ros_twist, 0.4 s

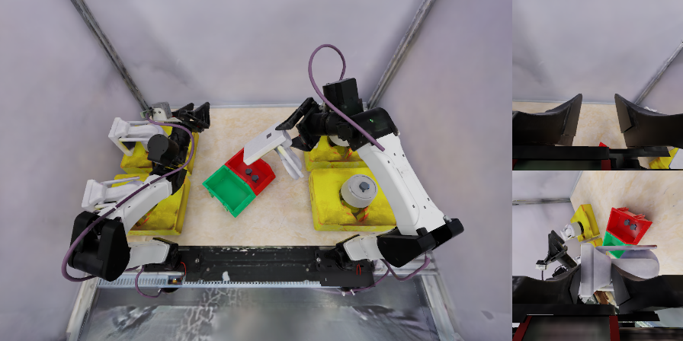R 299 -93 346, 54 55 -64, -33 -56 -76, 55. L 417 180 351, 92 -19 35, -32 -88 35, 63. Camera -111 -23 857, 49 3 -87, 0 -100 -3

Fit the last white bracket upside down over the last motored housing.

right_twist: {linear: {x: -0.135, y: -0.094, z: -0.042}, angular: {x: -0.99, y: -0.28, z: 0.14}}
right_gripper: {position: 0.015}
left_twist: {linear: {x: 0.078, y: 0.127, z: 0.015}, angular: {x: -0.20, y: -0.05, z: 0.36}}
left_gripper: {position: 0.063}
